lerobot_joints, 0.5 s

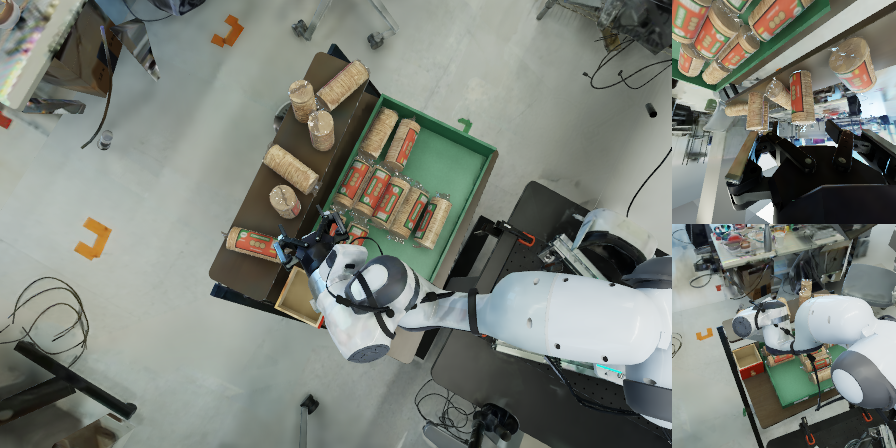R joints 15 35 5 -92 -82 137 110, 789 163 266, 70 -42 -57, 51 86 -1, 84. Camera 655 237 1225, 6 -11 -99, -85 -52 0
{"j1.pos": 15.5, "j2.pos": 34.8, "j3.pos": 4.7, "j4.pos": -92.3, "j5.pos": -82.0, "j6.pos": 137.4, "j7.pos": 110.2, "grip.pos": 94}

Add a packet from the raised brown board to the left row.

{"j1.pos": 16.7, "j2.pos": 37.5, "j3.pos": 3.3, "j4.pos": -89.2, "j5.pos": -82.3, "j6.pos": 138.5, "j7.pos": 110.0, "grip.pos": 95}
